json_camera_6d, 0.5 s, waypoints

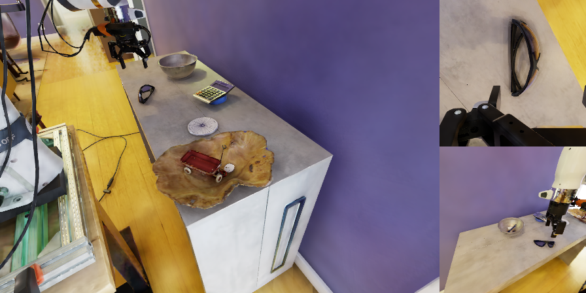R -342 -317 885, 6 77 64, -100 0 9, 87. Camera 432, -6 -76 -64
{"arm": {"position": [-0.342, -0.317, 0.885], "rotation": [-0.068, 0.641, -0.764, -0.996, -0.001, 0.088], "gripper": 0.087}}

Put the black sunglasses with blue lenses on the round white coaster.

{"arm": {"position": [-0.326, -0.229, 0.957], "rotation": [-0.077, 0.642, -0.763, -0.996, -0.011, 0.091], "gripper": 0.087}}
